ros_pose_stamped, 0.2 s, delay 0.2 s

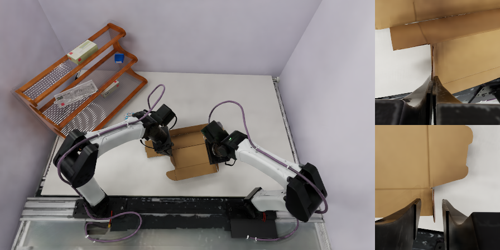R 188 -158 83, 35 6 -94, 23 -97 2, 30. L 213 34 87, 11 -32 -94, 23 -92 33, 2. Camera -184 1 969, 52 -4 -85, 0 -100 5
right_pose: {position: {x: 0.1876, y: -0.1578, z: 0.0831}, orientation: {x: -0.977, y: -0.117, z: -0.179, w: 0.009}}
right_gripper: {position: 0.0296}
left_pose: {position: {x: 0.2127, y: 0.0338, z: 0.0865}, orientation: {x: 0.978, y: 0.122, z: 0.034, w: 0.166}}
left_gripper: {position: 0.0016}

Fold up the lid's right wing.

right_pose: {position: {x: 0.1826, y: -0.1593, z: 0.0908}, orientation: {x: -0.978, y: -0.117, z: -0.175, w: 0.007}}
left_pose: {position: {x: 0.2148, y: 0.0348, z: 0.0865}, orientation: {x: 0.977, y: 0.127, z: 0.036, w: 0.165}}
left_gripper: {position: 0.0000}
